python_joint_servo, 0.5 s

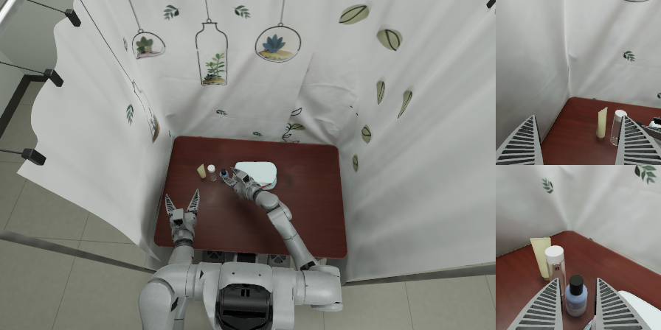R joints -72 -13 -30 -125 2 -54 16, 515 111 122, 61 62 -50, 71 -70 1, 51. L joints 145 -2 4 -167 -1 22 15, 350 289 247, 91 22 -34, 23 -97 0, 119. Camera -27 6 1365, 43 1 -90, 5 -100 2
right.servo_j([-1.261, -0.233, -0.516, -2.176, 0.037, -0.948, 0.286])
right.gripper.move(0.051)
left.servo_j([2.526, -0.027, 0.071, -2.919, -0.010, 0.388, 0.255])
left.gripper.move(0.119)

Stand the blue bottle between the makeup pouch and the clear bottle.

right.servo_j([-1.251, -0.242, -0.478, -2.361, 0.058, -1.144, 0.315])
left.gripper.move(0.120)
